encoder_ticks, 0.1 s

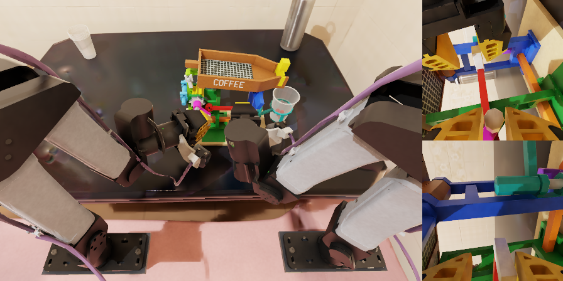R joints 53 93 19 57 54 104, 300 -69 118, 98 -3 -17, -17 0 -98, 31. L joints -26 95 15 66 33 102, 277 17 108, 50 -84 -20, -4 21 -98, 13. Camera -81 11 547, 57 -1 -82, -1 -100 0
2654,3107,2264,2698,2661,3227,31,1755,3126,2216,2804,2418,3205,13

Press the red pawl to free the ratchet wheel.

2654,3107,2264,2698,2661,3227,30,1745,3070,2247,2727,2424,3202,0
